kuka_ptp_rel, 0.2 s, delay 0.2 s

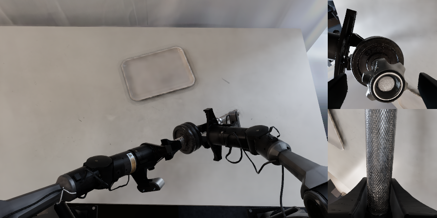R joints 14 89 -34 88 31 7, 268 -74 106, 31 65 -69, -79 -22 -56, 24. L joints -54 71 -27 57 -8 58, 198 22 170, 43 -68 -59, 2 66 -75, 84. Camera -14 21 930, 41 1 -91, 1 -100 -1

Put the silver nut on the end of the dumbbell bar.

R: PTP_REL {A1 -0.21, A2 0.10, A3 -0.11, A4 -0.18, A5 0.14, A6 0.02}
R: GRIP(0.0)
L: PTP_REL {A1 0.04, A2 0.23, A3 0.83, A4 -6.06, A5 -1.26, A6 -16.77}
L: GRIP(85.3)
